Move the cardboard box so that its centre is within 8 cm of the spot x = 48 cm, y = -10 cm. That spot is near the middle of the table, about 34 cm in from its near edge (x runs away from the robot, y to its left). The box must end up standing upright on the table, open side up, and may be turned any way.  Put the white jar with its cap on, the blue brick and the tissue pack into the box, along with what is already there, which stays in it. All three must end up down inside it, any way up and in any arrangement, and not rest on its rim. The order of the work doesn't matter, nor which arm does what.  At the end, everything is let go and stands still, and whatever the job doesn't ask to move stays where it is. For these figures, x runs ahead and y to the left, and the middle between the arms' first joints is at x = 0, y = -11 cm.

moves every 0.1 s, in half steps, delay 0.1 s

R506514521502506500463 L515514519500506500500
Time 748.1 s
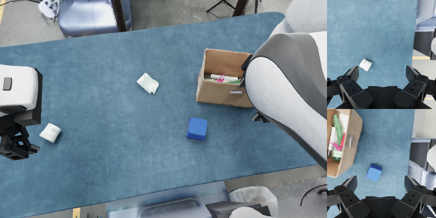C567 R560619305499600497519497402085e581532190 L437615285498600501518501402085e459533168

R513526543502512500463 L528528537500512498500
R525552581502524498465 L555556570498524498500
R536580612500532498479 L578582599497534495500
R544600635496538497493 L597602620495540495500
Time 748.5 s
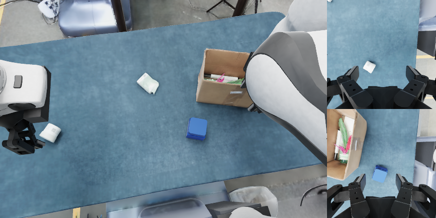C567 R562622312499600503511503401048e579530197 L441619291497600503510503401085e458530174

R546608646492540497500 L603610631491544494500
R541596631490534496500 L604612638491544494500
R533580613490528496500 L602610641491544494500
R523552577492518497500 L600608641493542495500
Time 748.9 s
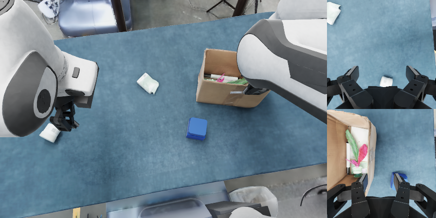C567 R567633328499600502495502400048e576525214 L454632306497600502490502400085e455525193

R515528545496510497500 L600606639495542495500
R510510522498506498500 L598604639495544495500
R509500510 L596604638496544497500
R507500505 L594604640496544499500
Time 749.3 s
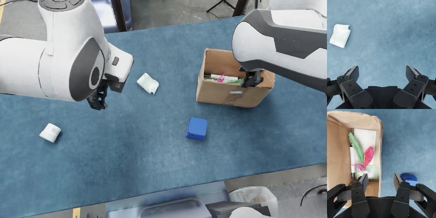C567 R568638335499600500490500401048e575524227 L471648326500600501467501406085e455528223

R508502503 L592606640498544502500
R508502501 L592606640498546502500
R506502501 L592606640500546500500
R504502501 L577592621500538500500
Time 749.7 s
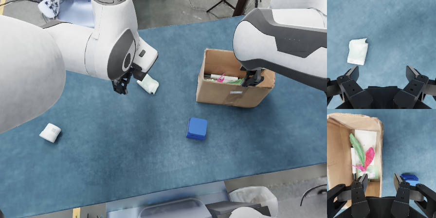C567 R569638335499600500488500401048e575524227 L485661344500600500447500415085e458537245

L562576602500530500500
L535550569500520502500
L515526541500512502500
L503510521499508504500
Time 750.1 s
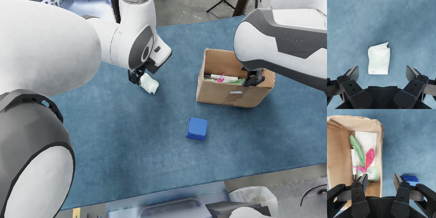C567 R570638335500600500488500401048e575524227 L492670355501600500439501421085e460546258

L497500508499506504500
L495500503499506504500
L496502499497504504500
L496502499
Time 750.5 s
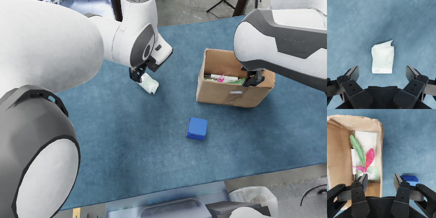C567 R569638335500600500488500401048e575524227 L493671357501600500438501422085e460548260

hold
hold
L502504502
L502506500
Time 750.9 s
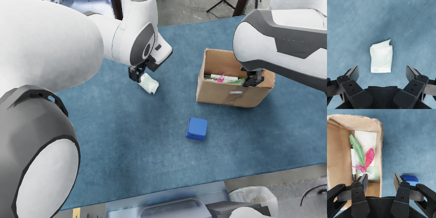C567 R569638335500600500488500401048e575524227 L492671357500600499437499422085e460548260

L502504500
hold
hold
hold
hold
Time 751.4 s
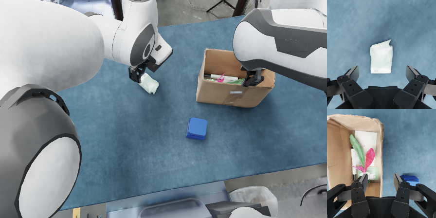C567 R569638335500600500488500401048e575524227 L492671357500600499437499423085e460548260

L500520502
L500542502
L499564504
L499578506
L498574510
L496564511
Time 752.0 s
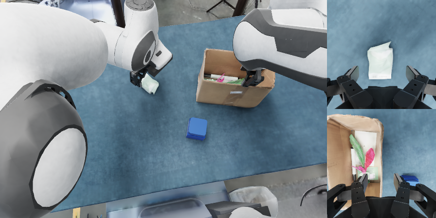C567 R569638335500600500488500401048e575524228 L492681356500600497436498423085e461552264

R500526500 L496544513506496501500
R500550500 L496530513506496501500
R502580500 L496518511506496501500
R502602502502498500500 L498512510506496501500
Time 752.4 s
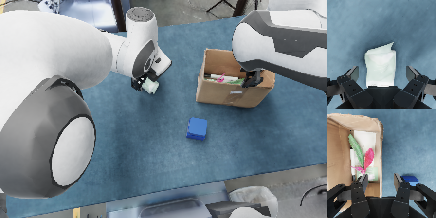C567 R569642335500600499488499401048e575525231 L492687356500600497436498423085e461556267

R502598498 L496508510506496501500
R502586498 L496508510504496501500
R502562498 L496508510504496501500
R502542498 L496506510504496501500
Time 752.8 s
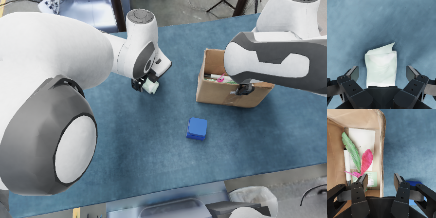C567 R569655335500600498488498401048e574525239 L492688356500600498436498423085e461556267

R502526498 L497504508504496501500
R503518496 L495504507504496501500
R503514496 L495502507504496501500
R503512496 L497502506504496501500
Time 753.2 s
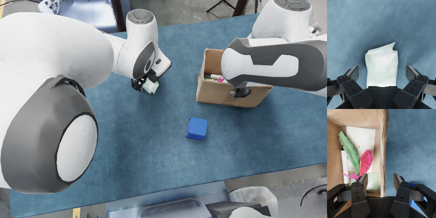C567 R569658336500600498488498401048e574526242 L492688357500600498436499423085e461557268

R503510496504498501460 L498502502504496501460
R503508496504498501460 L500500500502498500460
R503506496504498501460 L501500496500498500460
R503504496506498501468 L499498496500500500460
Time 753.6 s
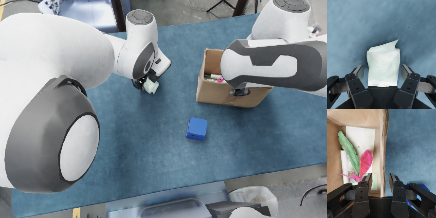C567 R569659336500600498488498401025e574526243 L492689358500600500437500422061e461557268

R503504496506498501482 L499498496500500500460
R503502494504498501494 L497498493500500502460
R503476494504498501494 L495476493500500502460
R503450494504498501494 L495452493500500502460
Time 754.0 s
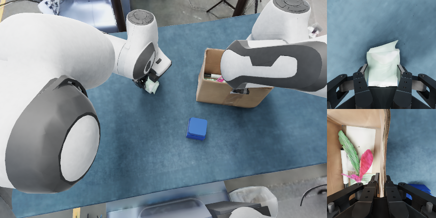C567 R569659336500600498488498401006e574526242 L492688358500600500437500422049e461556267

R497404493 L473410491498478500490
R491360490 L449374487498458500490
R453350478 L416354482498436500490
R417358465 L393352474496424497490
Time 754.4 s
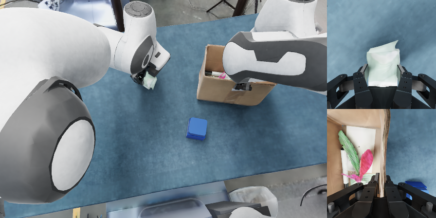C567 R569651336500600498489498401006e574525238 L489680360498600501447500415049e461553264

R381400449 L376366467497416495490
R356442439 L370382464495414493490
R347472433 L371396462495414491490
R348488429 L374402464495414491490
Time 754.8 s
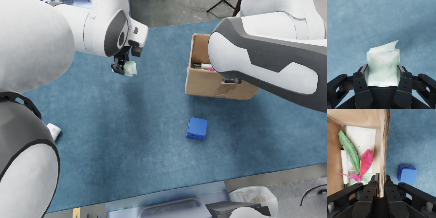C567 R550637331502600500491500400006e573524226 L466659359496600501492501400049e456542253

R352490430 L378404465498414489490
R355486433499504506494 L382404468498414489490
R357484435501504506494 L386404468500416490490
R354482439501504506494 L389404471500418490490
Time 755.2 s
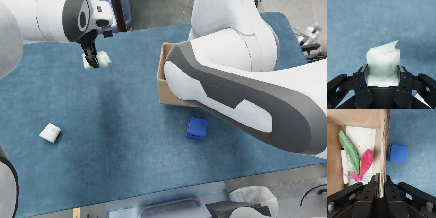C567 R527638322502600500491500400006e571524224 L444646357496600501536502407049e452537247

R352482442501506506494 L417420476500432490490
R349482448499506506494 L440432482498446489490
R344486451499506506494 L478456488498468487490
R341494455495504505494 L503474492498482487490
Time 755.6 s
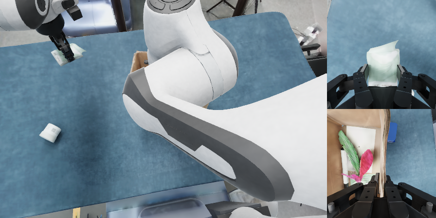C567 R509637314503600502491502400006e569525224 L430637354495600501561504421049e449534242

R355528459495504505494 L519486495498492489490
R368562465493504505494 L521490495498496489490
R410592482493504505494 L521490495498498489490
R446608497495502503494 L521490495498500489490
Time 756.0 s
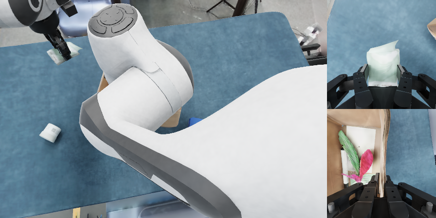C567 R489641307501600502490502400006e564525230 L429636354496600501566503425049e449534242

R474596508 L517490497497500491490
R488578510 L511490498499502494490
R495552507 L504492499
R497532508 L498494498
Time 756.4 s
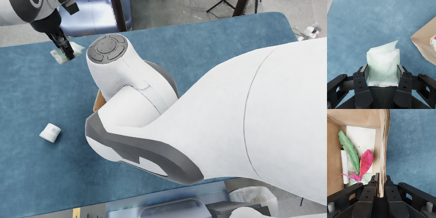C567 R484656306500600499491499400006e559528241 L432635354500600499567500425049e449534242

R499516508 L496498497
R501508508 L496500497
R501510506
R501510504
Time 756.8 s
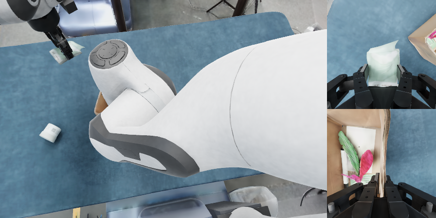C567 R484659306500600499491499400006e557529244 L431634354500600500566499425049e448534241

R501512504502504500530
R501512504502504500530
R501510504502504500530
R502504502500502500519
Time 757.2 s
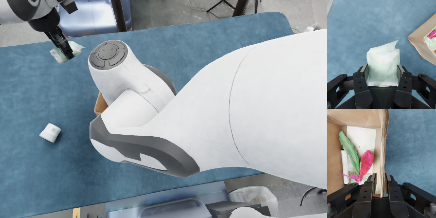C567 R484659306500600500490500400023e557529245 L431634354500600500566499425049e448534241

R502476502500502500507
R502446502
R502396502
R504348501
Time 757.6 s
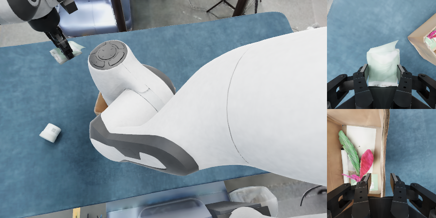C567 R483658307501600500490500401035e558528243 L431634354500600500566499425049e448534241

R527318497500502502540 L520500487500494500490
R552308493500502502540 L541500475500486500490
R604352487499504504540 L583498451502474500490
R645400484499504504536 L617496433502464502490
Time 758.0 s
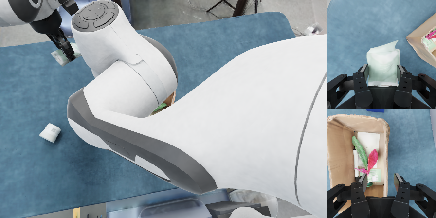C567 R486637309502600500488501401054e563526233 L434635352501600499568498427049e449533240

R671458483497504504525 L641494421504458503490
R687500477497506504513 L649494414503454505490
R681534472497506504500 L643496411505454505490
R671552471497506506500 L637496412505454505490
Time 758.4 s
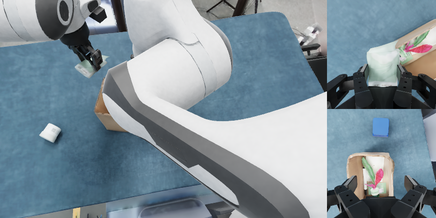C567 R513631311503600500485500401084e571525218 L458635339502600497583496445049e453529230

R645580472501504506500 L630498415507454505490
R626600475501504508500 L628498416507454507490
R593624477501504506500 L627498420507454505490
R568640479501504504500 L627498422505454505490
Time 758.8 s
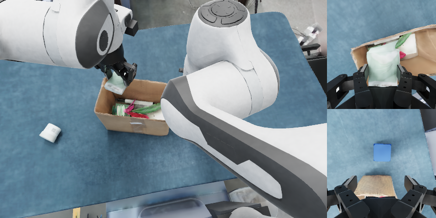C567 R534645310502600500482500402084e573525215 L480635326502600497594497466049e456526220

R537626486 L604496439507462505490
R518610491497502504500 L581496455506470503490
R506570499 L544496479508480501490
R501538504 L517496497506488501490
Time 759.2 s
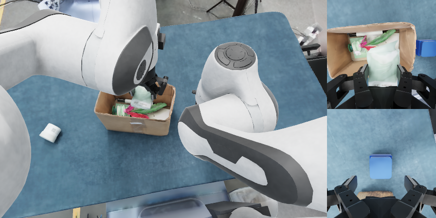C567 R538662307501600500480500402084e572524222 L495635316500600497598499481049e457525214

R501512506 L503498507506492501490
R501498508 L499498508506494501490
R501494508 L498498510506496501490
R501494508 L500498510506496501490
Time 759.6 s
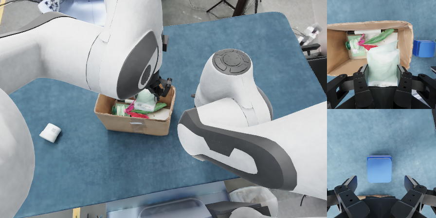C567 R538664307500600500480500402084e571524226 L495635316500600498599499483049e457525214

R501494506 L499498508
R502496502 L497498506
L498498502
R498498498
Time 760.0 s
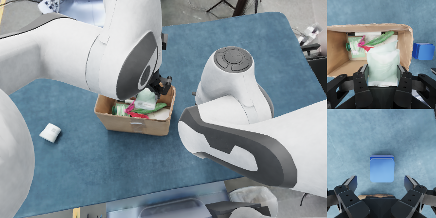C567 R539664308500600500481500402084e570524226 L495635317501600499599499485049e457525214

R497500495
R497498495
hold
hold
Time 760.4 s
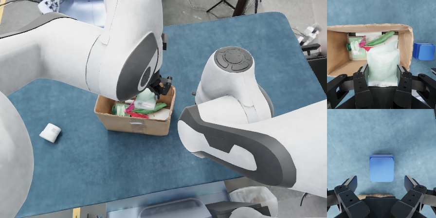C567 R539664308500600500480500402084e570524226 L495634317500600500599500484049e457525213

hold
hold
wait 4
R500522500 L498524512
R500548500 L494548521500498500490
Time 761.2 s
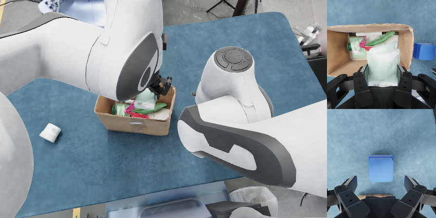C567 R539664308500600499480499402084e570524227 L495634317500600500599500484049e457525214

R500578500 L494596521498496500490
R500606498 L497636518498494500490
R500612498 L502666514496496499490
R502604498 L502678513
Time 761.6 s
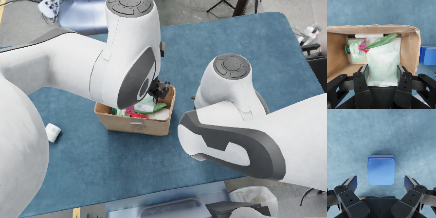C567 R538670308499600500481500402084e569525232 L494645318500600502599500486049e458526218

R500584502 L502666511
R497564504 L502648513
R497546508 L502616514
R496536510 L501590516
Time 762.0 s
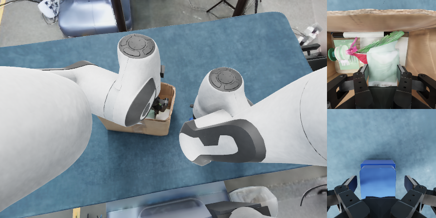C567 R539681306500600499481498402084e567527245 L494670317500600501599500486049e462531233

R496530511 L501564516
R498528512 L503548517
R498524510502500498460 L503536517
R498522510502500498460 L503530517
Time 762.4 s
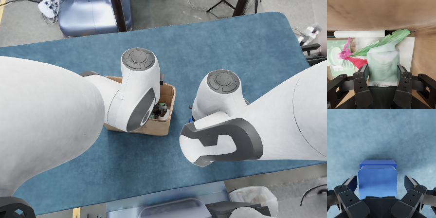C567 R539682306500600499481499402083e566528247 L494677317500600501599500486049e463534240

R498520510502500500460 L503526517
R499520508502502500460 L503524517
R497518508502502500460 L505522517498498500519
R497518508502502500460 L505522517498498500519
